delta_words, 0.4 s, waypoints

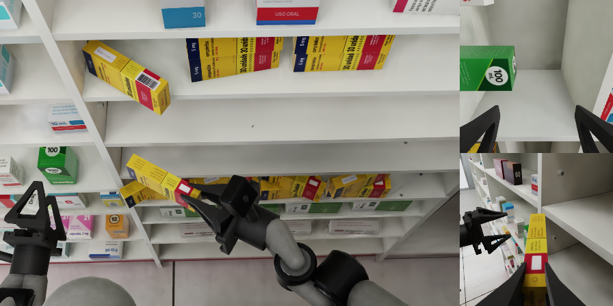R -58 809 285, -87 11 48, 48 1 88, 16. L -309 899 314, 6 -1 100, 0 -100 -1, 70. Camera 810, 0 92 40, 100 0 0

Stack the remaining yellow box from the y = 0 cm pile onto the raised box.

R left 7 up 165 away 9 ccw 8 tipright 1 close 6 L tipaway 0 close 1
